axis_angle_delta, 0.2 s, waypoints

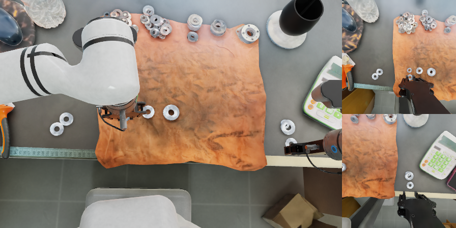R 200 -360 46, 0 0 -100, 1 -100 0, 39. L 281 31 49, -1 0 -100, 10 -100 0, 21. Camera 150 -1 698, 20 -10 -97, -2 -99 10

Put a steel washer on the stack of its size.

right position: -0.4 -1.1 -0.2; rotation: 0.10 0.07 -0.99 1.0; gripper: 3.7
left position: 0.0 -0.6 -0.2; rotation: -0.04 0.09 -0.99 0.3; gripper: 1.5
